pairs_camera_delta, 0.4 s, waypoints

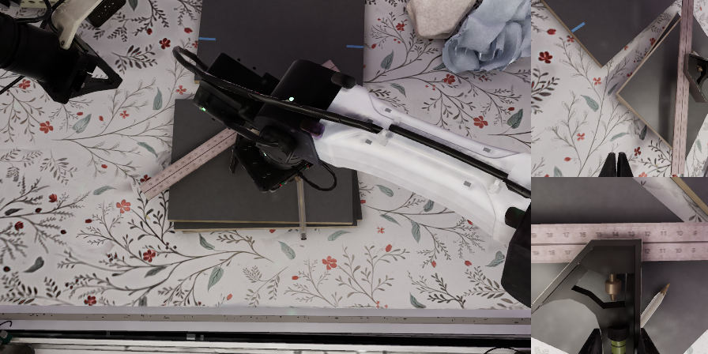R 17 -23 841, -4 14 99, 82 -56 11, 28. L -193 -121 834, 62 17 77, 59 54 -60, 0. Camera 875, -1 -30 -95

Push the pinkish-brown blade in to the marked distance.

R: position x=-3 y=-12 z=-26 rotation rx=+0.8 ry=-11.7 rz=-21.5 grip=-28 | L: position x=+13 y=+15 z=+3 rotation rx=+0.1 ry=-0.1 rz=-0.1 grip=+1
